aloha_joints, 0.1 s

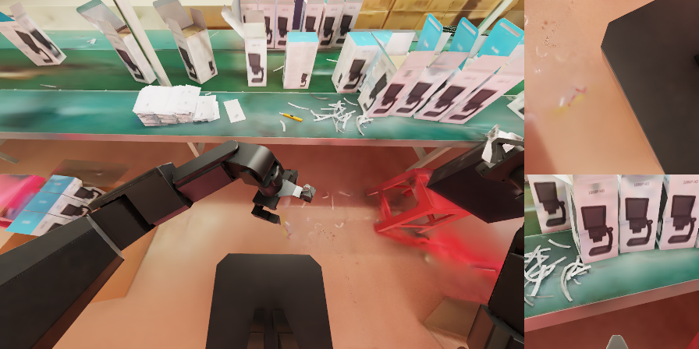R joints 12 23 -36 -126 -30 -2 50, 450 -454 336, 93 -28 -26, -29 -96 0, 0. L joints 36 -19 -61 100 55 -53 -79, 374 -29 164, -21 -42 -88, -90 44 0, 99. Torso joints 40. Base. Camera 218 25 600, 50 2 -86, 1 -100 -1
[0.629, -0.331, -1.064, 1.738, 0.960, -0.922, -1.387, 0.99, 0.213, 0.394, -0.623, -2.204, -0.529, -0.029, 0.870, 0.00, 0.040, 0.000, 0.000, 0.000]

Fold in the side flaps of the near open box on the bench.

[0.629, -0.330, -1.064, 1.739, 0.960, -0.922, -1.387, 0.99, 0.213, 0.394, -0.623, -2.204, -0.529, -0.029, 0.870, 0.00, 0.040, 0.010, -0.002, 0.000]
